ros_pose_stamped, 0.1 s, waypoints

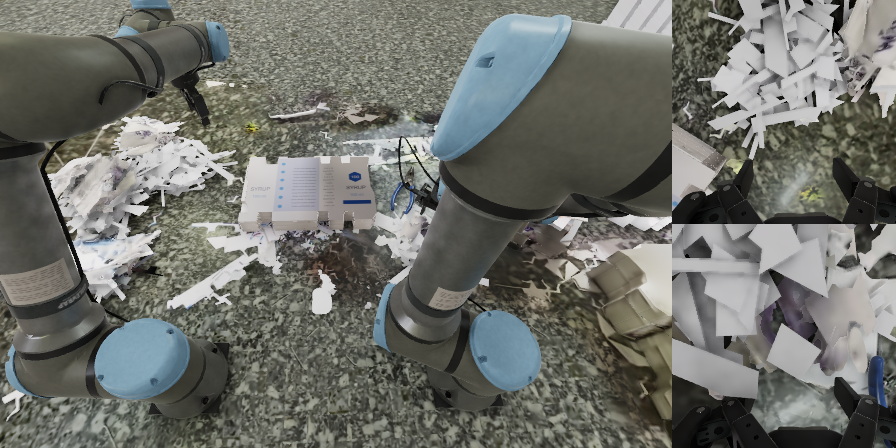R 401 -319 6, -1 0 -100, 58 81 0, 88. L 697 378 147, 0 0 -100, 81 59 0, 88. Camera -117 -14 744, 57 -1 -82, -2 -100 0
right_pose: {position: {x: 0.4014, y: -0.3188, z: 0.0059}, orientation: {x: -0.306, y: -0.952, z: 0.000, w: 0.004}}
right_gripper: {position: 0.0876}
left_pose: {position: {x: 0.6971, y: 0.3782, z: 0.1470}, orientation: {x: -0.451, y: -0.892, z: 0.000, w: 0.001}}
left_gripper: {position: 0.0876}

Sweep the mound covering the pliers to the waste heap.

right_pose: {position: {x: 0.3825, y: -0.3101, z: 0.0079}, orientation: {x: -0.304, y: -0.953, z: -0.003, w: 0.000}}
left_pose: {position: {x: 0.6866, y: 0.3897, z: 0.1631}, orientation: {x: -0.450, y: -0.893, z: -0.001, w: 0.001}}
